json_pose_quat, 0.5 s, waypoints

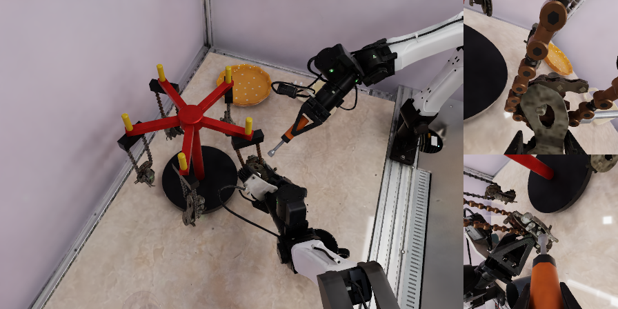R 309 -144 188, 40 67 -62, 6 -70 -71, 24. L 351 -30 118, 63 -73 -27, -46 -63 63, 36. Camera 242 413 885, 23 -50 -83, -91 -41 0
{"right": {"position": [0.309, -0.144, 0.188], "rotation": [0.385, -0.899, 0.052, -0.203], "gripper": 0.024}, "left": {"position": [0.351, -0.030, 0.118], "rotation": [0.427, 0.794, -0.056, 0.429], "gripper": 0.036}}

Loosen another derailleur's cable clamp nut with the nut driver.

{"right": {"position": [0.308, -0.130, 0.183], "rotation": [0.378, -0.899, 0.064, -0.211], "gripper": 0.000}, "left": {"rotation": [0.430, 0.791, -0.059, 0.430], "gripper": 0.000}}
